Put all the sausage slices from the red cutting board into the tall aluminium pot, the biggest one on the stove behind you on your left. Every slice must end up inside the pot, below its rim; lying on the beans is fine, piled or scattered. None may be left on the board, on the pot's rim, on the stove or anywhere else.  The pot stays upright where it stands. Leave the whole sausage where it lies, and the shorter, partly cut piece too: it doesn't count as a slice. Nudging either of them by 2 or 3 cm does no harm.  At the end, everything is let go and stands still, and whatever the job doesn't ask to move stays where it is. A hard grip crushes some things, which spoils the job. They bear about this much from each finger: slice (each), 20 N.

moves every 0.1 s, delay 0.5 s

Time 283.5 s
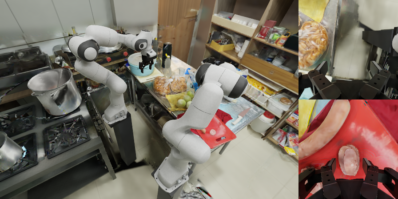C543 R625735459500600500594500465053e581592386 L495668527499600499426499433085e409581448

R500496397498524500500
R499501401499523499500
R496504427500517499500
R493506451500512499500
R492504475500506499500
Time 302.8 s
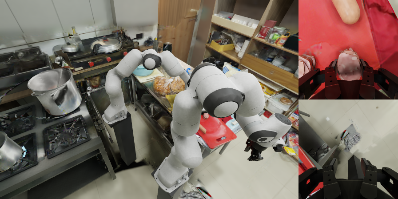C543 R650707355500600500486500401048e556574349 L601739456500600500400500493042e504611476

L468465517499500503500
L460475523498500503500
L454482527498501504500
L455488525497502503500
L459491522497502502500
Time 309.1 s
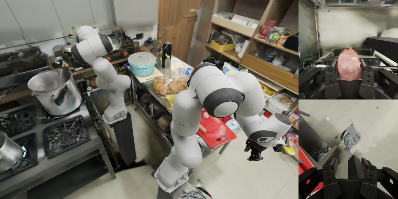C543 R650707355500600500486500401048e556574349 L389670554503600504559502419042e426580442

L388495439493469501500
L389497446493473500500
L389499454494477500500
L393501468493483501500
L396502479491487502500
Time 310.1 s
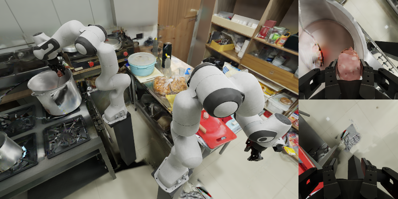C543 R650707355500600500486500401048e556574349 L310666514502600510599499484042e418576467

L482499501495501498500
L491495500497501498500
L496494500
L498495500
L499496501
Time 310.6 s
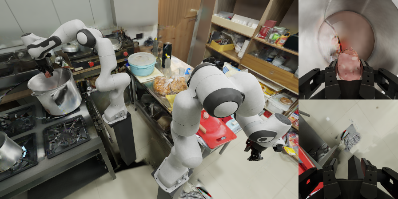C543 R650707355500600500486500401048e556574349 L285669515498600503599502490042e405584498

L499497501
L499498501
hold
hold
hold
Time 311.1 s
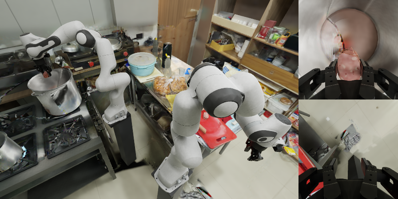C543 R650707355500600500486500401048e556574349 L282669515498600501599502490042e402587502

hold
hold
hold
hold
L500499501
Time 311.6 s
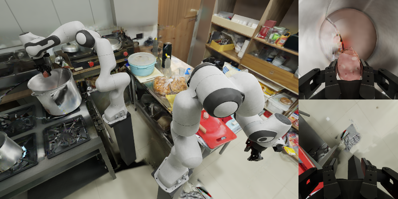C543 R650707355500600500486500401048e556574349 L282668515500600500599500489042e401588502

L500499503
L499499507
L497500511
L496505514
L494510515
L494525512
L494537509
L494555504
L494569501
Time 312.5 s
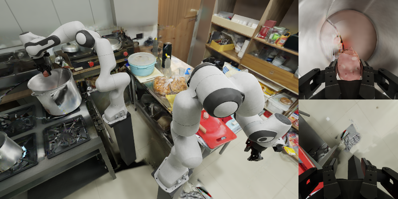C543 R650707355500600500486500401048e556574349 L282668517500600500599500489042e400589503

L496583498
L498592497
L499594496
L499593497
L498583497
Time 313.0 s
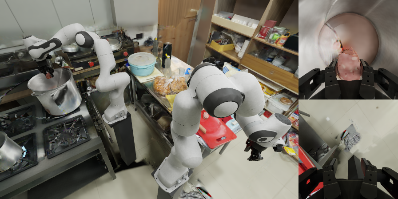C543 R650707355500600500486500401048e556574349 L281679522501600501599499489042e397593507

L497574498
L496557498
L496543499
L495525500
L494512501
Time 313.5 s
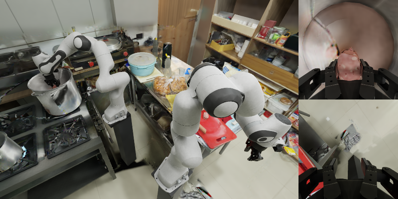C543 R650707355500600500486500401048e556574349 L281713521502600501599498489042e390603514

L493502502
L493498502
L494498501
L495499501
L496499501
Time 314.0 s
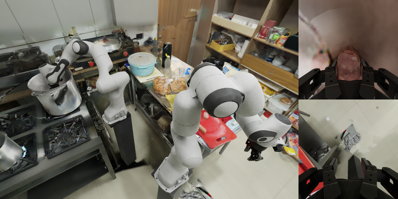C543 R650707355500600500486500401048e556574349 L282734520503600500599497490042e384612518

L497499501
hold
hold
hold
hold
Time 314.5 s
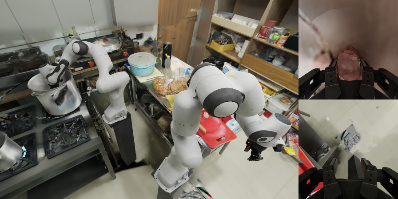C543 R650707355500600500486500401048e556574349 L281734521502600500599498490042e383613518

L502500499
L502500499
L502500499
L502500499
hold
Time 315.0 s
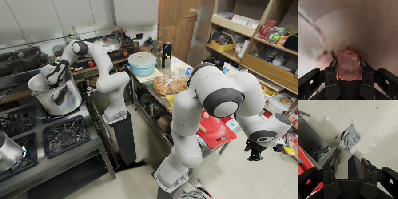C543 R650707355500600500486500401048e556574349 L280734521500600500599500489042e383613518

hold
L501499501500500500515
L501499501500500500515
L501499501500500500511
hold
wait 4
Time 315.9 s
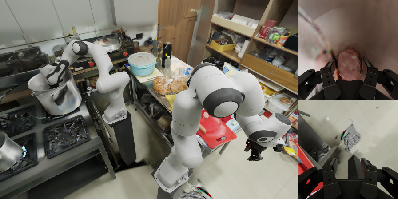C543 R650707355500600500486500401048e556574349 L280734521500600500599500489056e383613518

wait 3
L501497499
L501494499
L500478500
L500463499
L502438499
L504418498
L506400498499498498500
L508389497499497497500
L508390497499497497500
